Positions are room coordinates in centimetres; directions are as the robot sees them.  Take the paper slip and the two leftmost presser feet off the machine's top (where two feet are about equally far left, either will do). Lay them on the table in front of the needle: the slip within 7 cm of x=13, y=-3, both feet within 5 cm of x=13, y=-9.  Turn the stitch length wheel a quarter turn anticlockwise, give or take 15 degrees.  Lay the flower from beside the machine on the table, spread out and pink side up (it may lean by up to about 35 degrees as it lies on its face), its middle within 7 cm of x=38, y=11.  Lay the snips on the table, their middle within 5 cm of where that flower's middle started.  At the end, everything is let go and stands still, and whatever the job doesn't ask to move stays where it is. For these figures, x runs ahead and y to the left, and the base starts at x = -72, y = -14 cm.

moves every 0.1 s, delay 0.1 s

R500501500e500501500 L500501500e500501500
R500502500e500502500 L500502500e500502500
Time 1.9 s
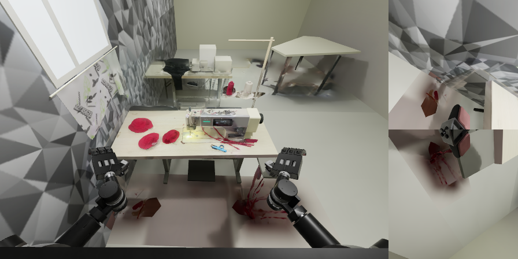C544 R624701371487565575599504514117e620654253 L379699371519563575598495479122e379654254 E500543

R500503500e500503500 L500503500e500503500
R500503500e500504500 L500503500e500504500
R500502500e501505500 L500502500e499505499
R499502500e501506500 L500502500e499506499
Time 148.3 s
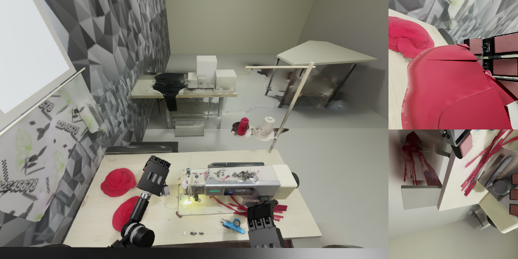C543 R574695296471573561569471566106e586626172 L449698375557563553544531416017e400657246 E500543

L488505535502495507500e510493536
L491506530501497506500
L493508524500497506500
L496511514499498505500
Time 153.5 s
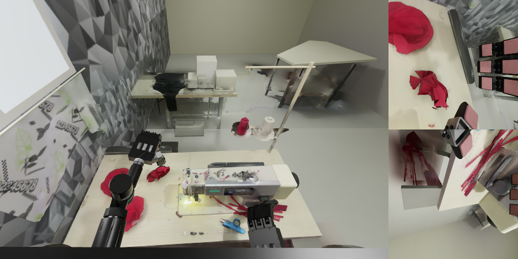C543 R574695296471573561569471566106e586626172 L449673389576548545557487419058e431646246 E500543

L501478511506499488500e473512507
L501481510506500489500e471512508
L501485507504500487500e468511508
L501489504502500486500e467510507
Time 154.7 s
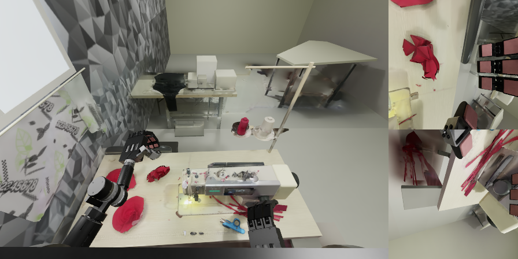C543 R574695296471573561569471566106e586626172 L448670391587500549543454422057e391656255 E500543

L492523490492500494500e475499503
L492522491492499495500e478498503
L493519491493499495500e481498503
L494515492494500497500e485498501
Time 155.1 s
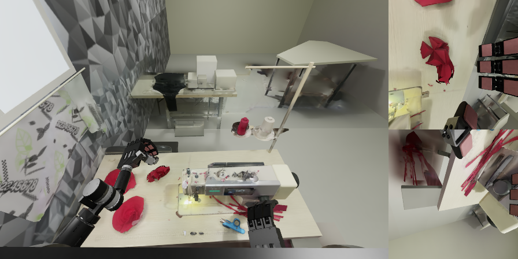C543 R574695296471573561569471566106e586626172 L445680386587497550539441429057e381656256 E500543

L495511495495500498500e490499501
L497506497497499498500e494499501
L498502499e498500501
hold
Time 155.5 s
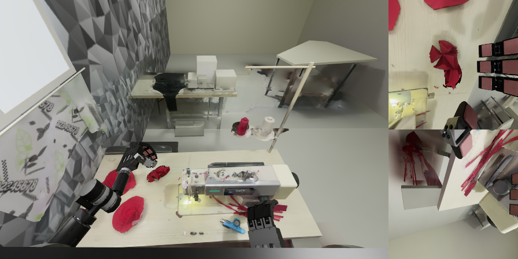C543 R574695296471573561569471566106e586626172 L443684384586497551537435433057e376655257 E500543

hold
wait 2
L503506494504503506517
L507513487508506511517
L508517483508507513520
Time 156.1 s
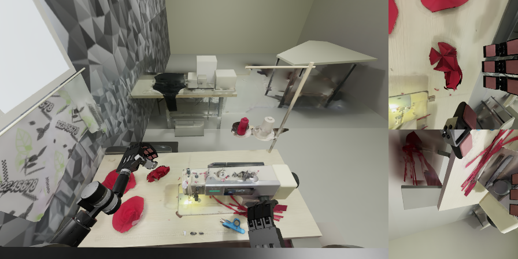C543 R574695296471573561569471566106e586626172 L444685382588500548539441429072e377656255 E500543

L507517483507507513514
L508517484507507513520
L508517484508507513515
L509517484508507513518
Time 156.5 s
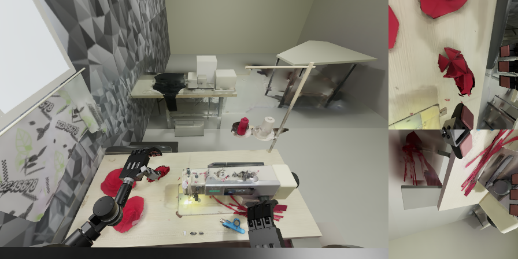C543 R574695296471573561569471566106e586626172 L447692375591512539541457419102e377657251 E500543

L510517485507507513512
L514517486504503510500
L516518486502500509500
L519519486502500508500
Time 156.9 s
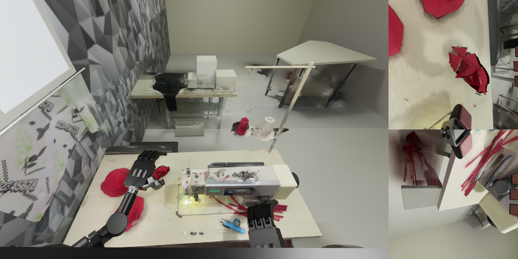C543 R574695296471573561569471566106e586626172 L452700369590525535541472414117e377657251 E500543

L520519487502499508500
L513510492501499504500
L505502497
hold
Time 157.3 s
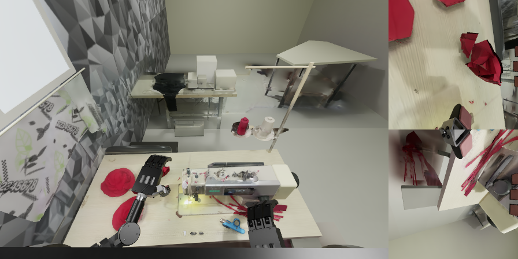C543 R574695296471573561569471566106e586626172 L458706365588531537545477414117e384658249 E500543

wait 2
L498489500493498501500
L496478500487495503500
L493477498487493499493
L495484497491495497493
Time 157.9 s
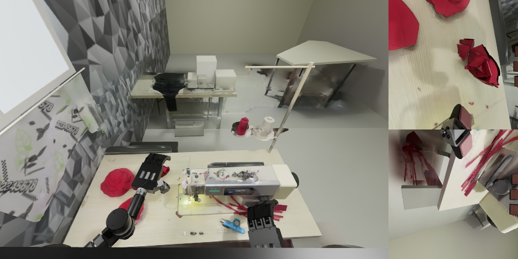C543 R574695296471573561569471566106e586626172 L456701365584540536550469419113e388658243 E500543

L493482496490495498500
L486479494486495501489
L484477492485495499490
L484478492485494499491
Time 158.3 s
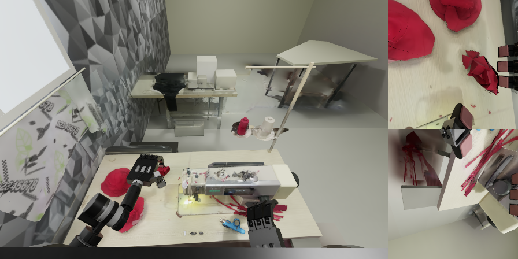C543 R574695296471573561569471566106e586626172 L451693362581547535556455430099e388658244 E500543

L483477493485494500489
L487485495488496500496
L490493496491497500493e493496522
L494506498496498500500e489497514
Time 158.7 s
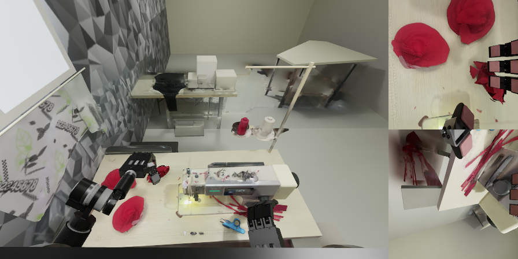C543 R574695296471574561569471566106e586626172 L445687359578554530561442445082e386656253 E500543

L498515502
L499515500
L500509499
L500508500
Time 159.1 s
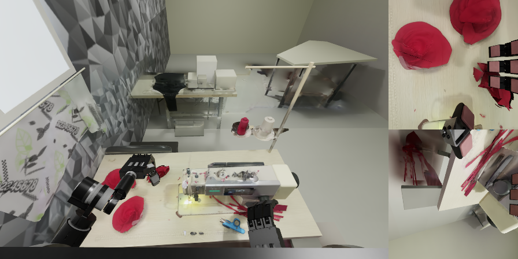C543 R574695296471573561569471566106e586626172 L444691359578555530561442447082e383656255 E500543

L499508500
L499508499
L500508499
L500508500
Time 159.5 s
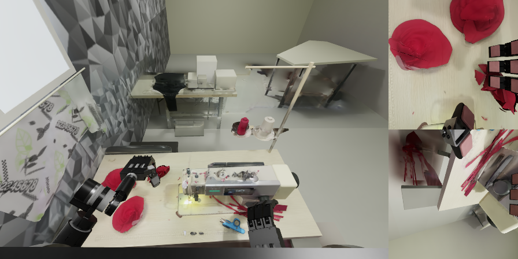C543 R574695296471574561569471566106e586626172 L444694359578555530561442447082e383656254 E500543

L500507500e497500502
L500507500
L499508500
L500505500
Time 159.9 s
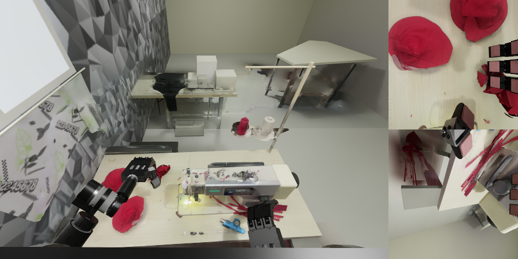C543 R574695296471574561569471566106e586626172 L444697359578554530561442447082e382656254 E500543

hold
hold
hold
hold
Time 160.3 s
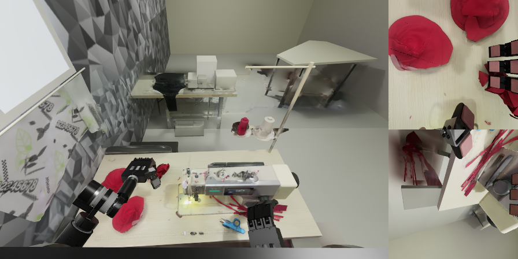C543 R574695296471574561569471566106e586626172 L444698359578555530561442447082e382656254 E500543

hold
L500502500
L500504500
L500504500
L500503500
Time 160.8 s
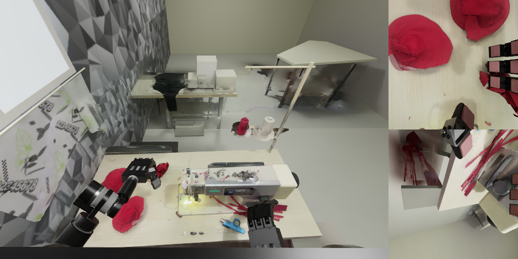C543 R574695296471574561569471566106e586626172 L444699359578555530561442447082e382656254 E500543

L500503500
L499503499
L499503499
L500503500
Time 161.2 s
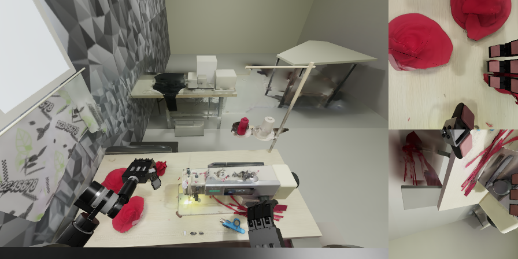C543 R574695296471574561569471566106e586626172 L444700359578555530561442447082e382656253 E500543

L500503500
L500502500
L500502500
L500503500
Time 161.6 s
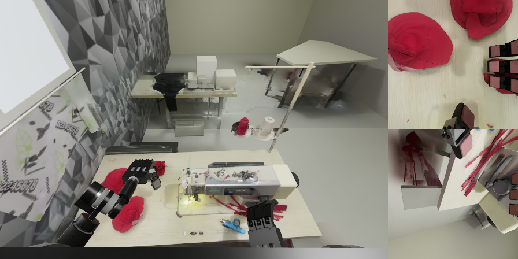C543 R574695296471574561569471566106e586626172 L444701359578555530561442447082e382656253 E500543

hold
L500502500
L500502500
L500502499
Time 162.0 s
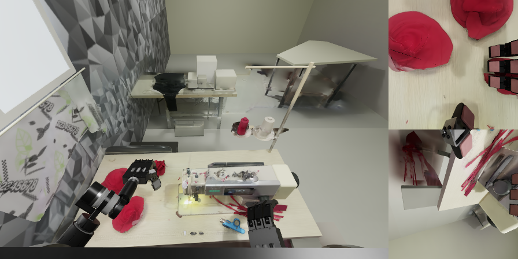C543 R574695296471574561569471566106e586626172 L444702359578555530561442447082e382656253 E500543

L500502499
L500503500
hold
hold
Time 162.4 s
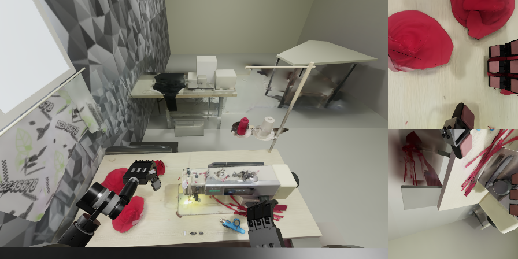C543 R574695296471574561569471566106e586626172 L444703359578555530561442447082e382656253 E500543

hold
hold
hold
hold
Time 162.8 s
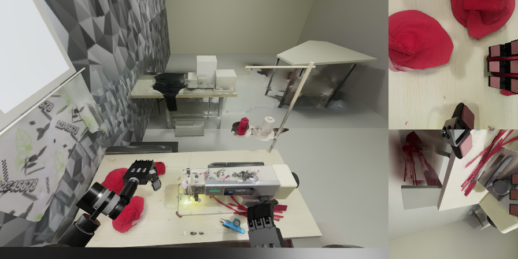C543 R574695296471574561569471566106e586626172 L444703359578555530561442447082e382656253 E500543

hold
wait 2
L500489498
L500479496
L502479501499497499500
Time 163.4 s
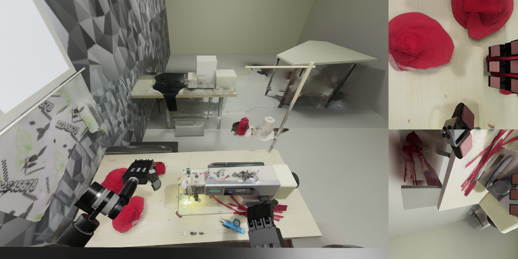C543 R574695296471574561569471566106e586626172 L444700358578555530561442447082e383656253 E500543

L504482505498494499500
L508487511497488499505
L511491517496484498505
L514492519495483497500
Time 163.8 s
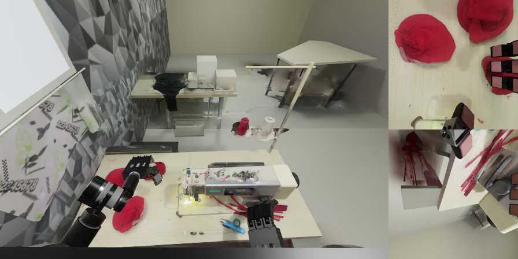C543 R574695296471574561569471567106e586626172 L445694361574555539567439459086e392655257 E500543

L513493519495483497500
L513492520495483497506
L513493520495483498505
L513493519496483498500
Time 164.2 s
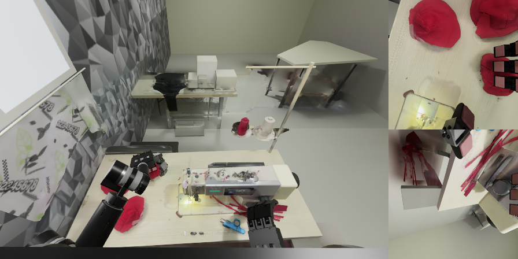C543 R574695296471574561569471566106e586626172 L450692369564556553573433483091e411649268 E500543

L513493519496483498500
L513492520495483498506e526467540
L513492520495483498506e523462543
L511491521495483498505
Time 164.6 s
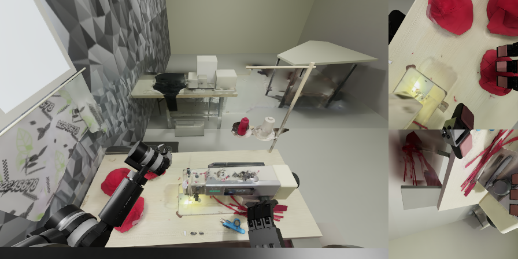C543 R574695296471574561569471566106e586626172 L456690377550558564571430508096e425637282 E500543

L512492520495483498500
L508494512497491499500
L502496503
hold
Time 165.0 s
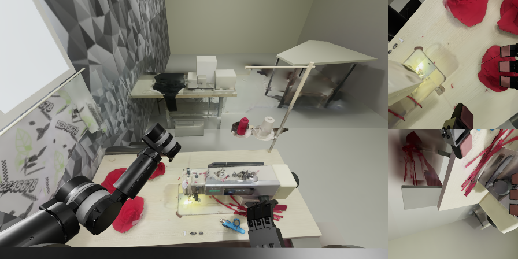C543 R574695296471574561569471566106e586626172 L459687383539561569567430524100e433621295 E500543

hold
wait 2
L499507501500499500500
L497513501
L498512500500499500500
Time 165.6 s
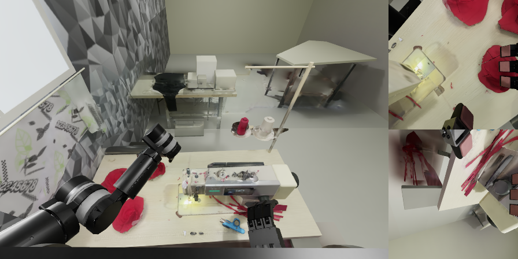C543 R574695296471574561569471566106e586626172 L459689384539561570567430524100e433621295 E500543

L498511500
L499509500
L500508500
L500507500
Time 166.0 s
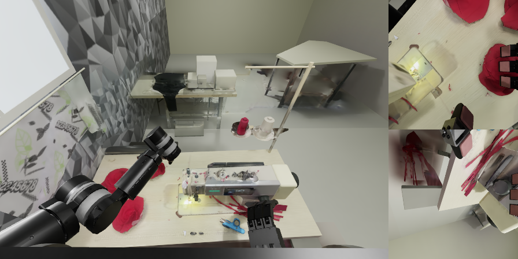C543 R574695296471574561569471566106e586626172 L458694384538561570566430525100e432622295 E500543

L500507499
L497504497500507500500e484518495
L494501494500513500500e472532488
L491502494501514500500
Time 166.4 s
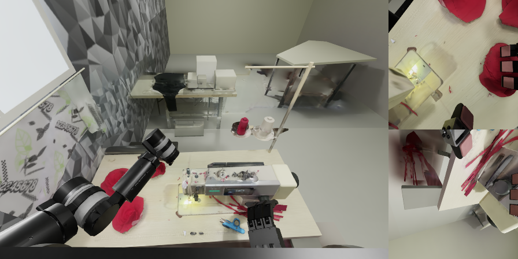C543 R574695296471574561569471566106e586626172 L458695383543561567568430520100e429625294 E500543

L491502494500515500500
L490501493500515500500
L490501493500515500500
L491502493500515500500
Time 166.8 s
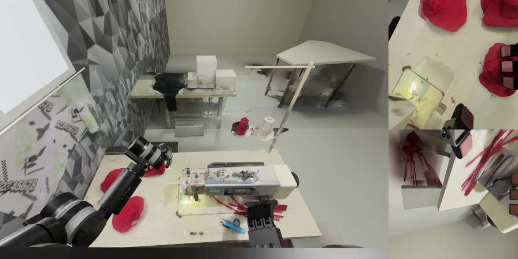C543 R574695296471574561569471566106e586626172 L454695380557561555571430503100e417637288 E500543

L491501494500514499500
L491501494500514499500e470512494
L491501493500515500500e470511495
L491501493500515500500
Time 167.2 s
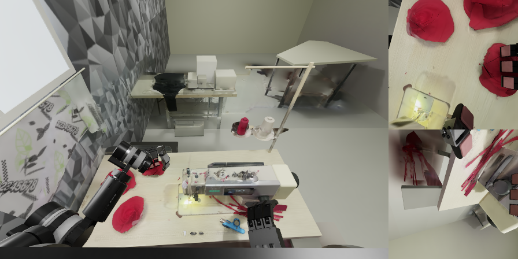C543 R574695296471573561569471566106e586626172 L451695378569561540570430487100e406643284 E500543

L491501494500515500500
L491501494500515500500
L491501494500514500500
L491501494500514500500
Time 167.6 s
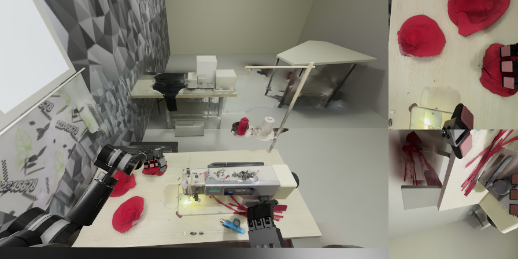C543 R574695296471573561569471566106e586626172 L447695375576561523565430470100e394645282 E500543

L491501494500515500500e461497507
L491500493500515500500e457493511
L488500495500515501500
L490501495500515500500
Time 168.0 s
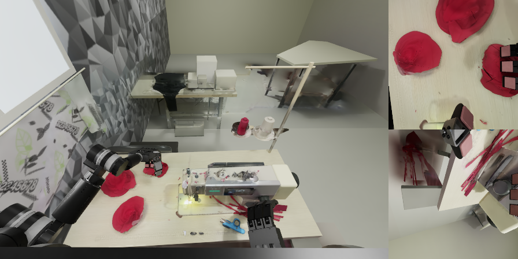C543 R574695296471573561569471566106e586626172 L444696372579561504556430456100e380644284 E500543

L491500494500515499500e464488510
L497491496500505500500e474486514
L500483500500496501500
L504480501500495500500
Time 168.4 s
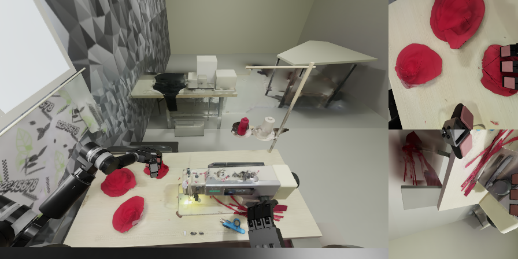C543 R574695296471573561569471567106e586626172 L442693370579561494550430450100e369640288 E500543

L505479501500495500500e497489515
L504488501e494489513
L499497502
hold
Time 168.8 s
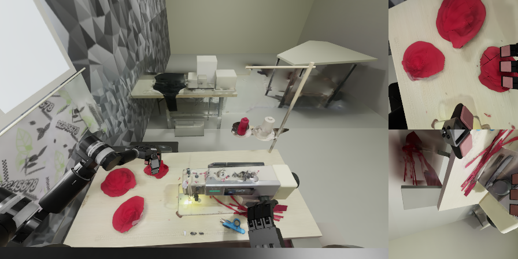C543 R574695296471573561569471566106e586626172 L443687370579561498553430452100e369637292 E500543

hold
hold
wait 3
L503501515501493500495
L506503529502486500495
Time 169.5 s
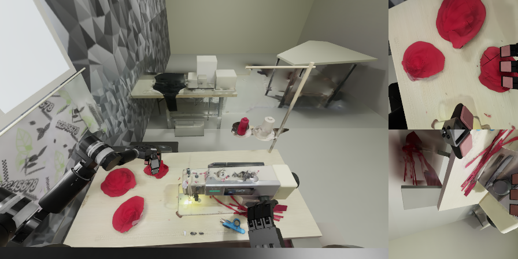C543 R574695296471573561569471567106e586626172 L443687372579561501554430454097e370637293 E500543

L508503533502484500496
L507503533502484500494
L507502533502484501496
L508502533502484501495
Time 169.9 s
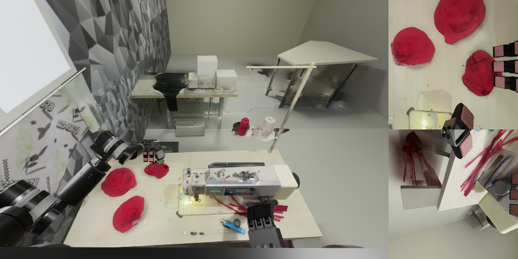C543 R574695296471573561569471567106e586626172 L445689386577561522564431466087e383635298 E500543

L508503534502484500496
L507503533502484500495
L506505528502487501500
L505508524501489501500
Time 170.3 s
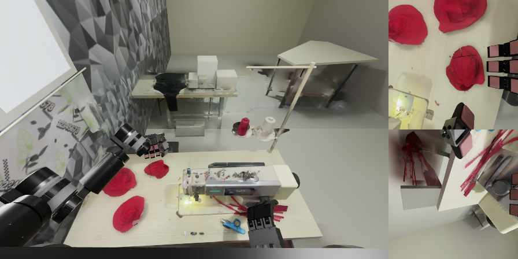C543 R574695296471573561569471566106e586626172 L448691400569560542571432481080e399628304 E500543

L503513515501494500496
L501516507
L498520504
L498520505
